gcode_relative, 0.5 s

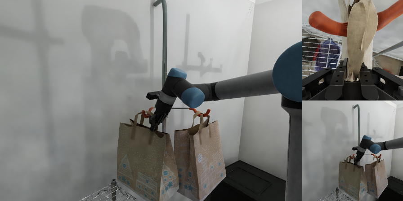R 628 22 318, 41 7 -91, 16 -99 0, 14. Camera 44 609 596, 71 -68 -17, -69 -72 1

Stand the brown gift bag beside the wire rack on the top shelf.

G91 G1 X-12.1 Y20.7 Z12.2 A0.0 B0.0 C0.0 S0.4
